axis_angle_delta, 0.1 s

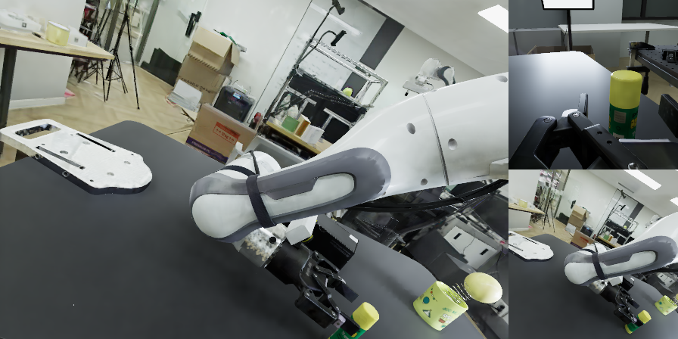R 379 220 89, -16 -99 -4, -99 16 0, 68. Camera 10 475 355, 94 4 -35, 21 -86 47

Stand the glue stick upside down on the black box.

position: -0.5 -0.9 0.1; rotation: 0.94 0.07 -0.34 0.6; gripper: 6.8
